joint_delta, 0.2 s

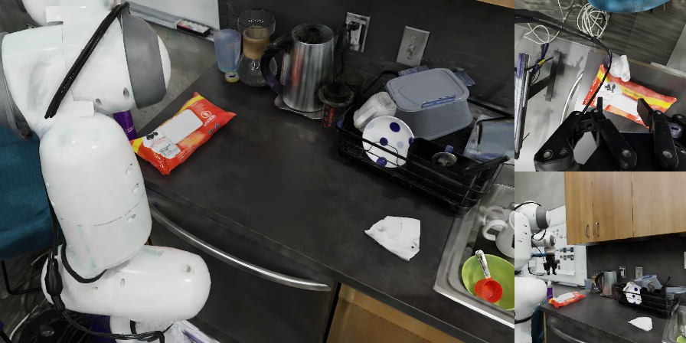R joints 25 4 20 -107 -2 111 121, 412 408 381, 0 0 -100, 96 27 0, 55. Camera -189 -351 1014, 58 35 -74, 52 -85 0

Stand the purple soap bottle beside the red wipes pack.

R515550508558476484518499
